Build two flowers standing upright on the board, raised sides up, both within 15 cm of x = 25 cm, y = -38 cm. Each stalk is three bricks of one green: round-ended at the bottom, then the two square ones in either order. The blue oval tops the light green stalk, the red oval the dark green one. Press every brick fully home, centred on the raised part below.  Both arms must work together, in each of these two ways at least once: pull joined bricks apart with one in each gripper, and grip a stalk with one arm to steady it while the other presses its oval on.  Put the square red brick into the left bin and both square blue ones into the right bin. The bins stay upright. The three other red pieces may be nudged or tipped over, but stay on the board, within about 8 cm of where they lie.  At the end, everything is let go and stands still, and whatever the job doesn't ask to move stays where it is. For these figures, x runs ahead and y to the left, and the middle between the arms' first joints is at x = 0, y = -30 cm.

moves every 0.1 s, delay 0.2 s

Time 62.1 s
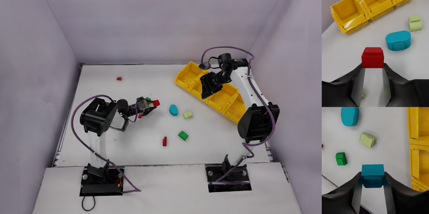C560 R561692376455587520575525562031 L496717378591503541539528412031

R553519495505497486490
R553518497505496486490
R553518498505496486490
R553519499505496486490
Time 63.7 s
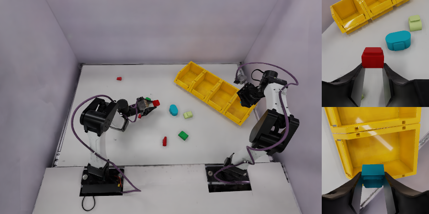C560 R615706374481589541572485567031 L496717378591503541539528412031

R504545505496500497490
R503540504496500497490
R502538501495500498490
R501536499495500498490
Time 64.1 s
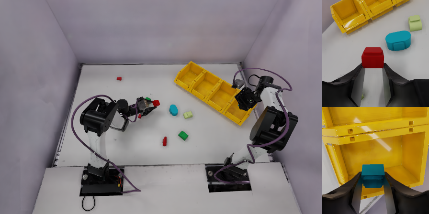C560 R616715376481589542572483567031 L496717378591503541539528412031

R500535498494500498490
R499534497494500498490
R499533497494500498490
R498534495493500499490
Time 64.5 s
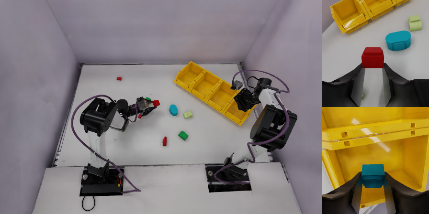C560 R617719377482588544572481567031 L496717378591503541539528412031

R498532494493501499490
R498530494493501499490
R498527493493501499490
R497525493493501499490
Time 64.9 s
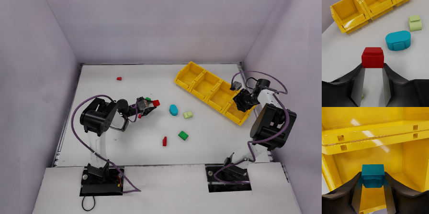C560 R617721378482588544571481567031 L496717378591503541539528412031

R497525493492501499490
R497525492492501499490
R497523492493501499490
R500514493495501500490
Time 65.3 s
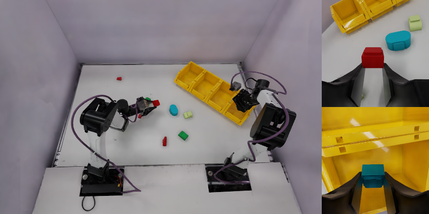C560 R617723378482588543571481568031 L496717378591503541539528412031

R502504498
R502498501
R502497502
R501497502
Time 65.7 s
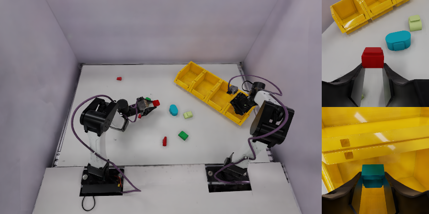C560 R616729375483591538571485569031 L496717378591503541539528412031

R501497502
R501497502
R501497502
R501497502
hold
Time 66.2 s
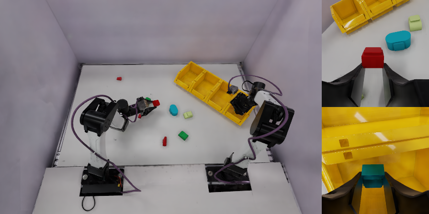C560 R616728376483591538571485569031 L496717378591503541539528412031

hold
hold
R499501498
R499501498
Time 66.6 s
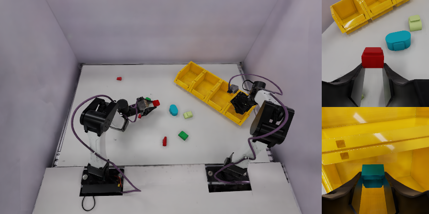C560 R617728376483591539571484568031 L496717378591503541539528412031

R499501499500500500514
R499501499500500500512
R499501499500500500512
hold
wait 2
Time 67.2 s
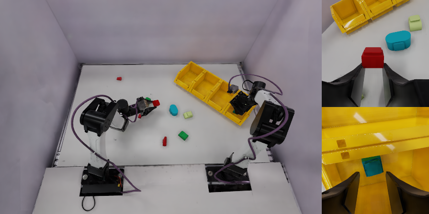C560 R617728376483591539571484568043 L496717378591503541539528412031

R500486497
R500472496
R500451494
R500430495501500500500
R486433496501500501500
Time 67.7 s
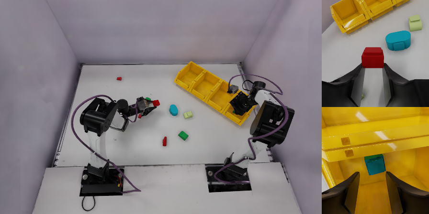C560 R616726375482591536571487569043 L496717378591503541539528412031

R471447492498500503500
R459468488494501506500
R450480490492501507500
R449482494493502507500
